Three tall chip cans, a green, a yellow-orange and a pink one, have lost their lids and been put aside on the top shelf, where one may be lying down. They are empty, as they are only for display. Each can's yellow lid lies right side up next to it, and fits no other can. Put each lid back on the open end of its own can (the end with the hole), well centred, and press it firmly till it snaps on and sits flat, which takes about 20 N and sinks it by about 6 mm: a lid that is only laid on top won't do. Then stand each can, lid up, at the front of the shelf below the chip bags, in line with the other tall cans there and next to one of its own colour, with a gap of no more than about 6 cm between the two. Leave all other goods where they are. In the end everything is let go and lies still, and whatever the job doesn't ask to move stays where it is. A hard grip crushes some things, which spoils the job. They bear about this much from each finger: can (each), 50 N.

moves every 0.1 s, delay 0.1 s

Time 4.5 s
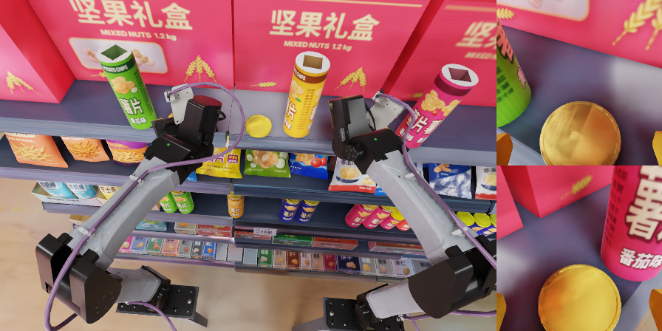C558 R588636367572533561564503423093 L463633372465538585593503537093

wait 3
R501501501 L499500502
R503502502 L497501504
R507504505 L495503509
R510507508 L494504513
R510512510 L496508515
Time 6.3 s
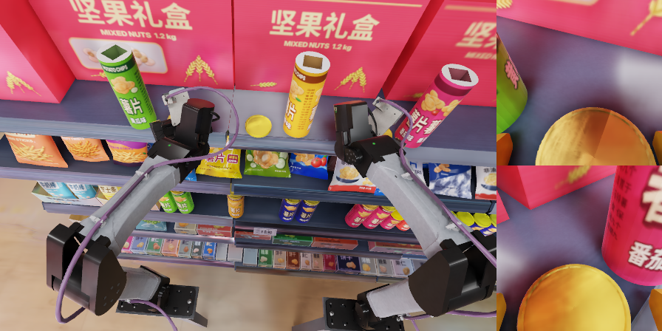C558 R592643369573533560563501422093 L458641377462538584592505539093

R499514501497498501500 L506513501496504500500
R499514501497498501493 L506513501496504500493
R499513501497498501493 L506513501495504500493
R499513501497498501487 L505513500495504500487
R500512501497498501487 L504512499495503500487
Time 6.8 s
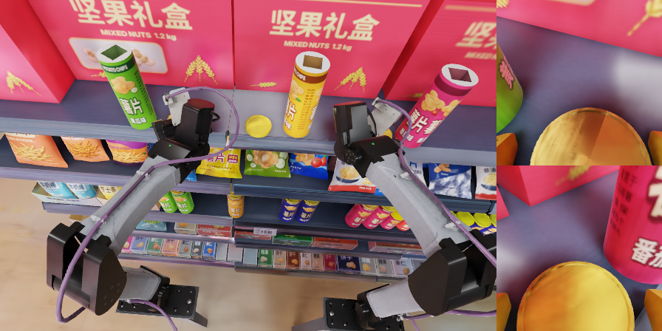C558 R591643370572534560564501423082 L459641378464538585592503538082

R500511500496498500487 L502512498495502501487
R501510498495499499487 L500511497495501502487
R501510497495499499487 L499511497495501502487
R501510497495499499487 L499511497495500502487
R501509497495499499493 L499510497495500502493
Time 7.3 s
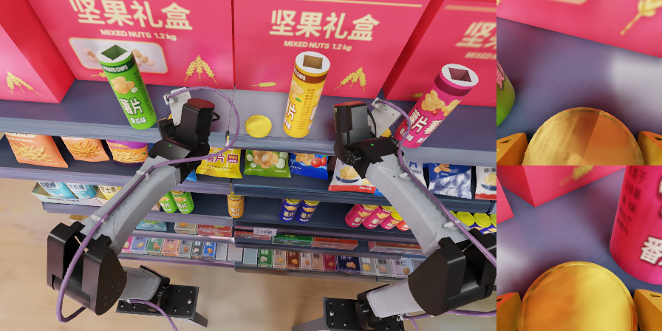C558 R591644370572533561564503423072 L460641378466538586593502536072

R501509497495499499493 L499509497496500502493
R500505497496499499493 L500505496496500502493
R500501496496500499490 L500502496497500502490
R498491494498500500490 L501490493498500501490
R497480492499500500490 L502479491500499501490
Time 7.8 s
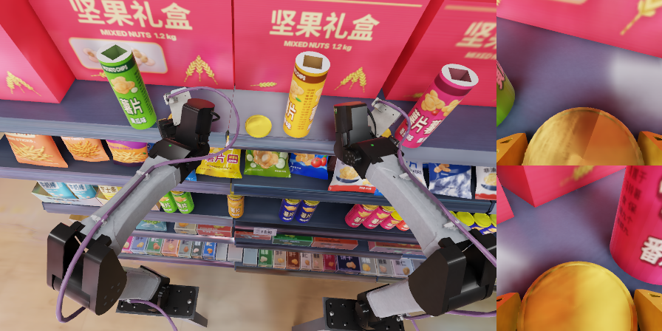C558 R591644370572533561564503423072 L460641378466539586593502536072

R496462487500501499490 L499461485501498501490
R495445484503501499490 L497443480504496500490
R497427480507502499490 L493424475508494500490
R497438485509502500490 L493427481513494498490
R500433480510503499490 L488414479517491496490
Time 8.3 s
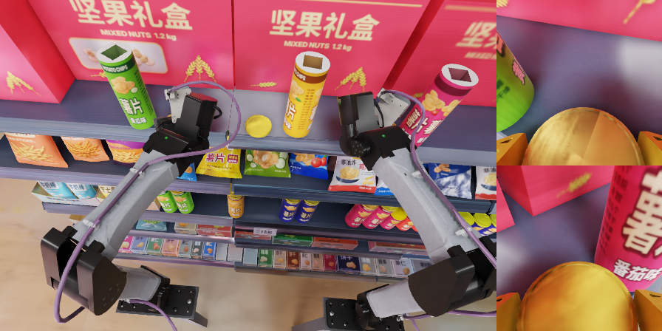C558 R590634367571536560565497424072 L460636373463546581593513535072

R502451483509504499490 L489428483518492495490
R503434479511504498490 L487411478520490495490
R503446483511504499490 L489425482520492494490
R505432479512504498490 L486413477521490494490
R504448483511504498490 L488430482519491494490
